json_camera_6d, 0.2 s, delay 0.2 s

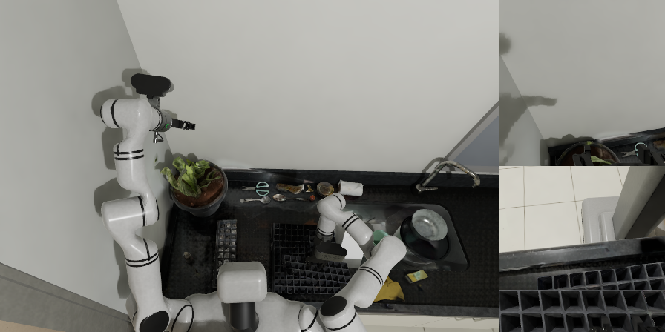R 252 392 1143, -5 82 57, -99 -10 5, 30. L -212 -128 917, 11 -7 99, 98 16 -10, 62. Camera 1283, 0 -56 -83
{"right": {"position": [0.252, 0.392, 1.143], "rotation": [-0.096, 0.564, -0.820, -0.994, -0.099, 0.049], "gripper": 0.030}, "left": {"position": [-0.212, -0.128, 0.917], "rotation": [0.149, -0.985, -0.081, 0.983, 0.157, -0.099], "gripper": 0.062}}

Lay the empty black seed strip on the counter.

{"right": {"position": [0.229, 0.388, 1.146], "rotation": [-0.218, 0.546, -0.809, -0.971, -0.207, 0.121], "gripper": 0.012}, "left": {"position": [-0.212, -0.128, 0.917], "rotation": [0.149, -0.985, -0.081, 0.983, 0.157, -0.099], "gripper": 0.062}}
